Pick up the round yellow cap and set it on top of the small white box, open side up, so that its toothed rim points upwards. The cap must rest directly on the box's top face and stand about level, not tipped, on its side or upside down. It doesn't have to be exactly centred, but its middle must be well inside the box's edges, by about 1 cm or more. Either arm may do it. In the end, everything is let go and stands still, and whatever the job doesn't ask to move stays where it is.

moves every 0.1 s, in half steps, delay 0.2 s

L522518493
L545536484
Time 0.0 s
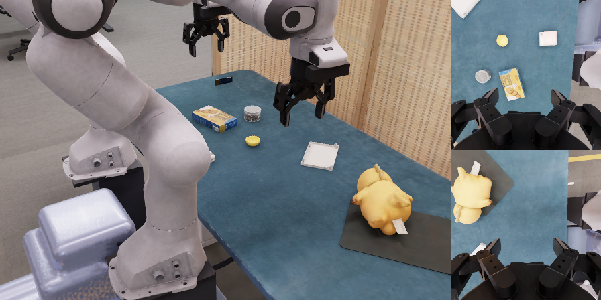C532 R545628482499600502410500457085e441542427 L489627592500600501412501453085e383542538

L549542482
L547540484
L546536488
L553548482
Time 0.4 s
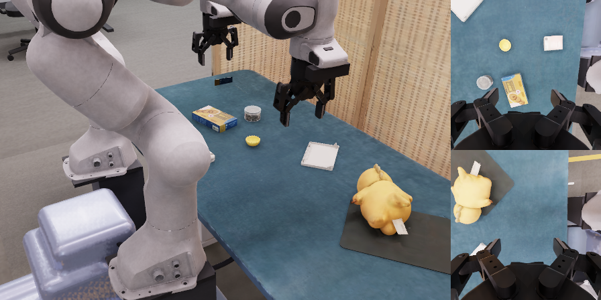C532 R545628482499600502410500457085e441542427 L496633589500600502411501454085e391538542

L553556482
L549552484
L547550484
L545554484
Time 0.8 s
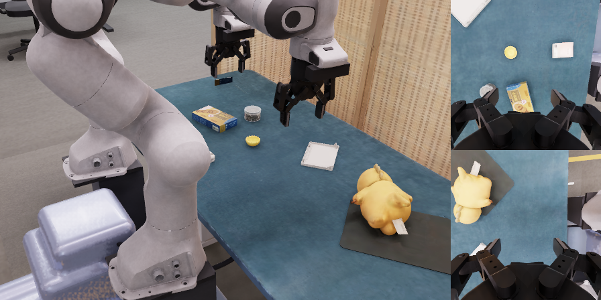C532 R545628482499600502410500457085e441542427 L505642586500600502411501454085e400535546

L543558486
L542558488498500500500
L538560488
L536564491
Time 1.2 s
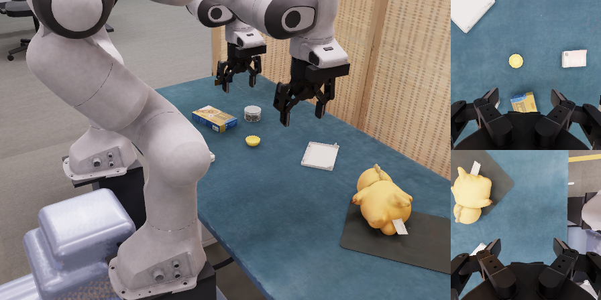C532 R545628482499600502410500457085e441542427 L514654583500600501411501454085e415534552

L532566491
L528566493
L524566493
L520564495
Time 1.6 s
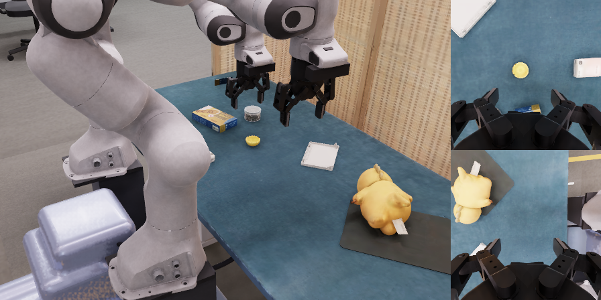C532 R545628482499600502410500457085e441542427 L520666581500600500411500454085e428535557

L514542497
L510532500
L504528500
L504536498
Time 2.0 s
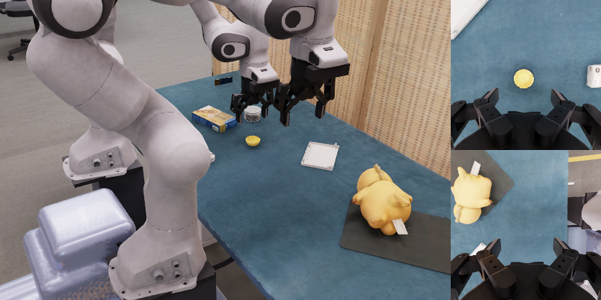C532 R545628482499600502410500457085e441542427 L524679580500600500411500454085e440538562

L504532500
L504520500
L504514500
L504516500
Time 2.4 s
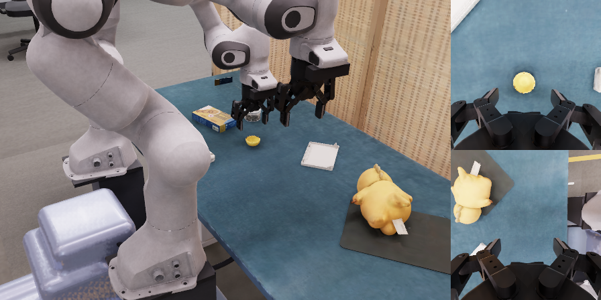C532 R545628482499600502410500457085e441542427 L525685580500600500411500454085e445540564

L504516500
L502516502
L502516500
L502510500
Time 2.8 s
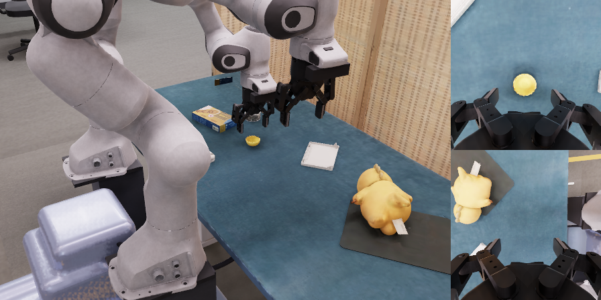C532 R545628482499600502410500457085e441542427 L525687579500600500411500454085e447541565

L502504500
hold
hold
hold
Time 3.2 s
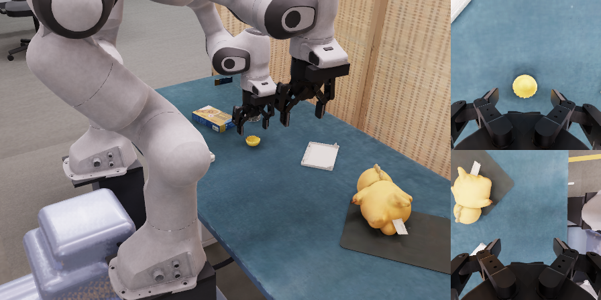C532 R545628482499600502410500457085e441542427 L525689579500600500411500454085e449542565

hold
L500512500498500500492
L500522500498500500492
L502528500498500500494
L504522500
L504514500
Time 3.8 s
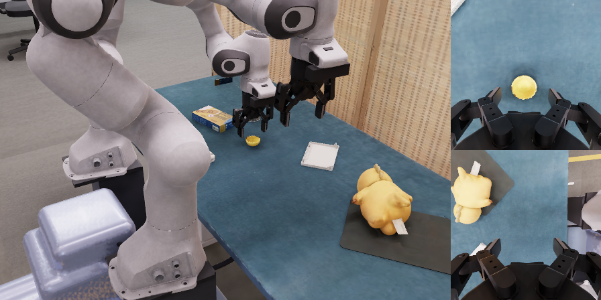C532 R545628482499600502410500457085e441542427 L525692579500600500412500453077e450543566

L502514500
L502518500
L502516500
L504510500500500500460
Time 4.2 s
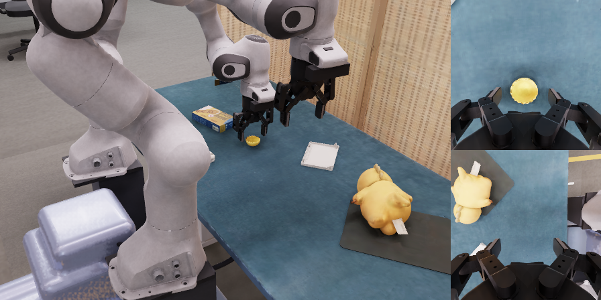C532 R545628482499600502410500457085e441542427 L525695579499600500411499454077e453544567

L502504500500500500460
L502502500500500500460
L500502500500500500460
L502502500500500500460
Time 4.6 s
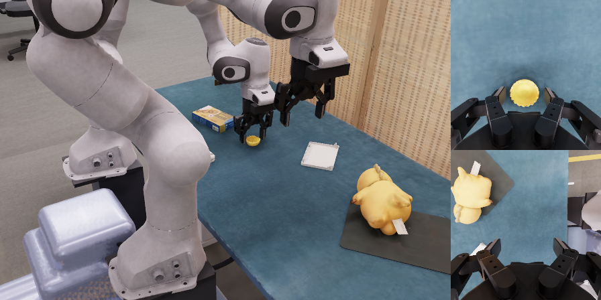C532 R545628482499600502410500457085e441542427 L525696579500600500411499454059e454545568

L502502500500500500460
L500504500500500500460
L500504500500500500460
L492470494500500500460
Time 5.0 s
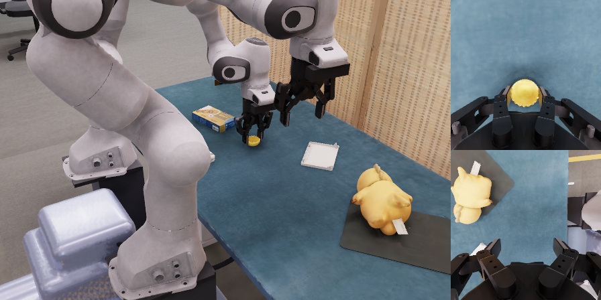C532 R545628482499600502410500457085e441542427 L525696579500600500411499454044e454545568

L484436491
L455414474
L432418461
L426454455
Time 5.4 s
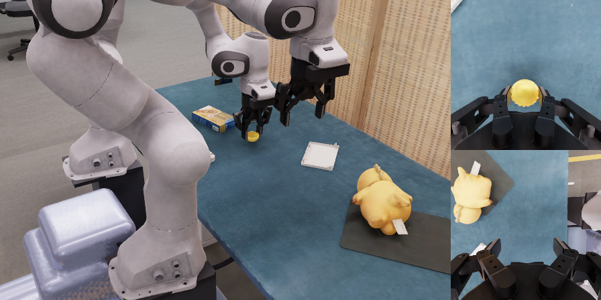C532 R545628482499600502410500457085e441542427 L524692578500600500411500453044e450543566

L436472461
L443482464
L438488462
L436490461
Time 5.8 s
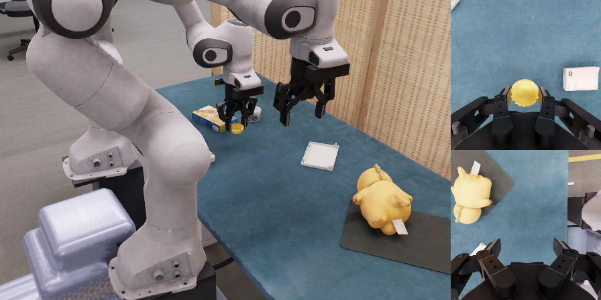C532 R545628482499600502410500457085e441542427 L510680570499600500411499453044e429535556

L436496461
L441506464
L443514464
L447518468
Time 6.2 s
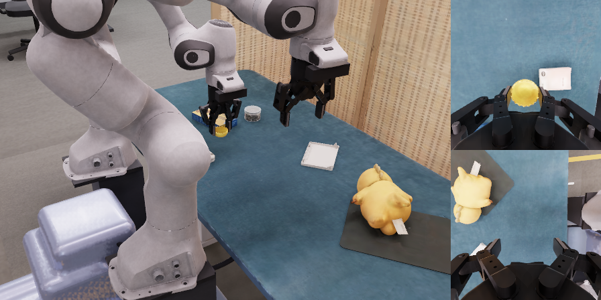C532 R545628482499600502410500457085e441542427 L497678562499600500411499454044e417534550

L465510477
L479514487
L486522491
L484528491
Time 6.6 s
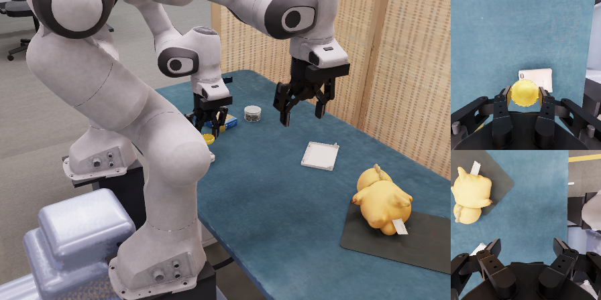C532 R545628482499600502410500457085e441542427 L488681557499600500411499454044e411534548

L488522492e517510425
L490514496e507512426
L490514496e506510442
L488514496
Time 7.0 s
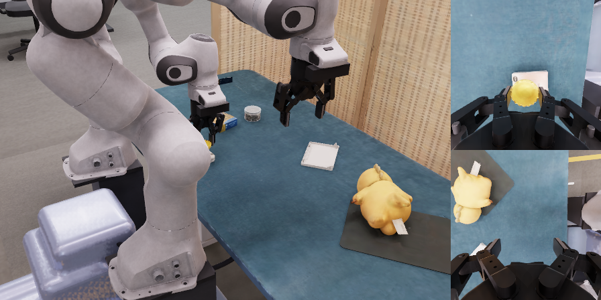C532 R545628482499600502410500457085e441542427 L486686555499600499411499453044e416535543

L494512498
L494512498
L492512498e511504484
L496504502e501504484
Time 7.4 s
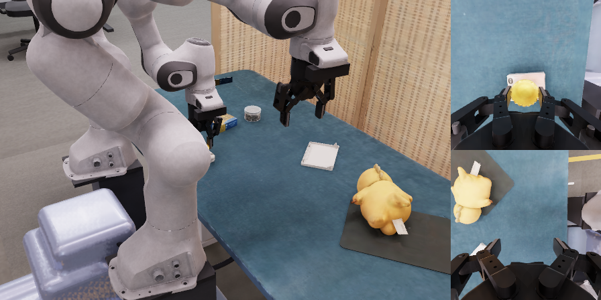C532 R545628482499600502410500457085e441542427 L484689553499600500411499454044e418536537

L500500502
hold
hold
hold
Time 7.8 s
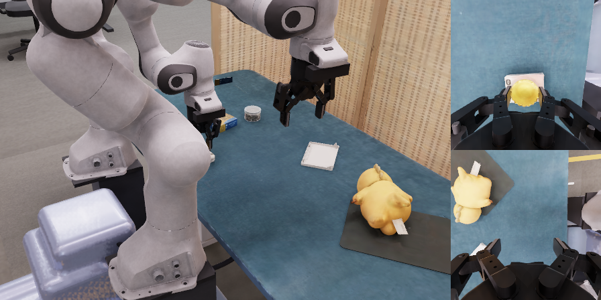C532 R545628482499600502410500457085e441542427 L483690553500600500411500454044e419536536

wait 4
L498498502500500498540
L498498500500500500540
L498496500500500500540
L502494498500498500533
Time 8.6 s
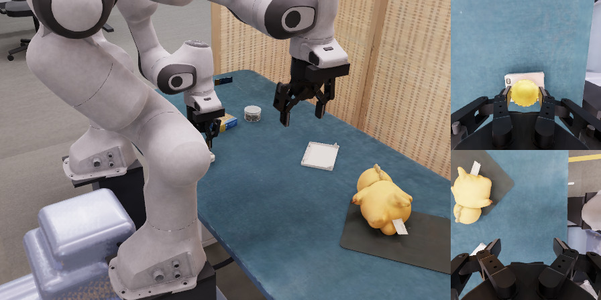C532 R545628482499600502410500457085e441542427 L483690554500600500411500454048e419536535

L502466500500498500525
L500438498500500500516
L500404496500502498507
L496396494
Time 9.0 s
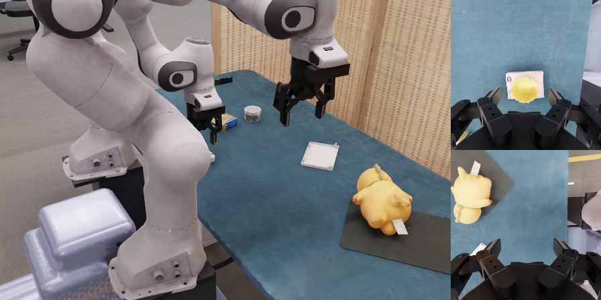C532 R545628482499600502410500457085e441542427 L483685554499600500412499453082e411539530

L496438498
L500482498
L500512500
L504504502
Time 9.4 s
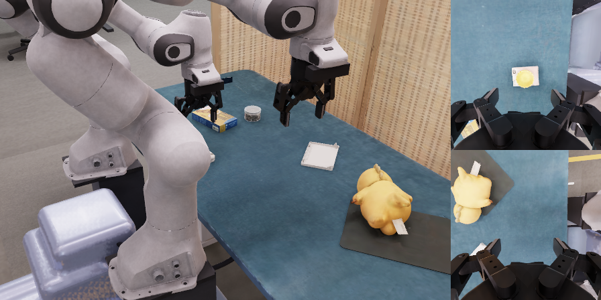C532 R545628482499600502410500457085e441542427 L483669553500600500411500454085e385550515

hold
hold
hold
hold
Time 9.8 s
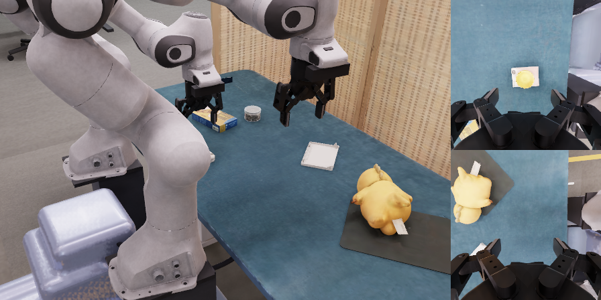C532 R545628482499600502410500457085e441542427 L483670554500600500411500453085e387549516

hold
hold
hold
hold
hold
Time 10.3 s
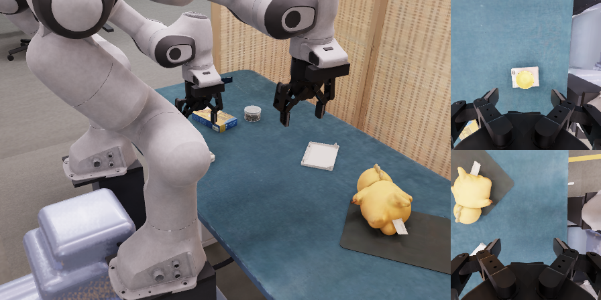C532 R545628482499600502410500457085e441542427 L483670553500600500411500454085e387549516

hold
hold
hold
hold
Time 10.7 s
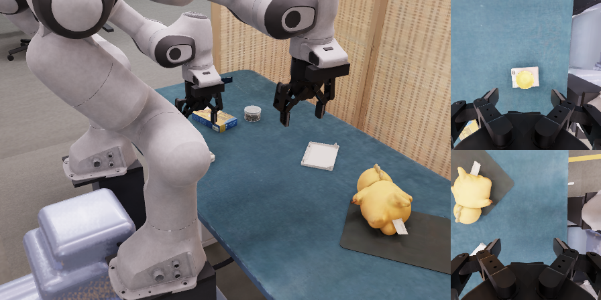C532 R545628482499600502410500457085e441542427 L483670553500600500411500454085e387549516

hold
hold
hold
hold
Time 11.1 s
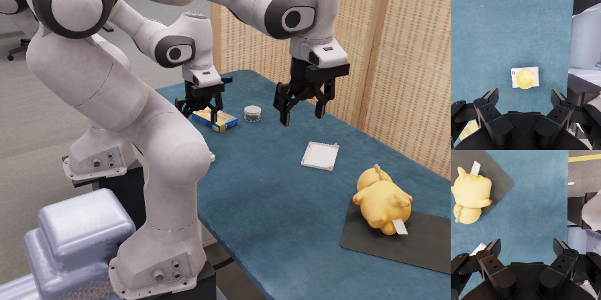C532 R545628482499600502410500457085e441542427 L483670553500600500411500454085e387549516

done
